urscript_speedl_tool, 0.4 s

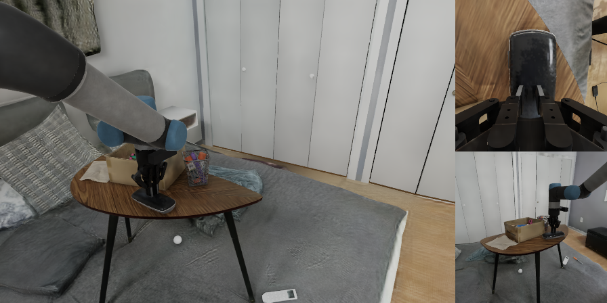R -246 511 853, 0 100 0, -57 0 -82, 16. Camera 566, 0 40 91, 100 1 0

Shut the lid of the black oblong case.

speedl(in_tool([-0.047, -0.038, -0.117, -0.01, 0.01, 0.00]), a=5)
rq_move(192)
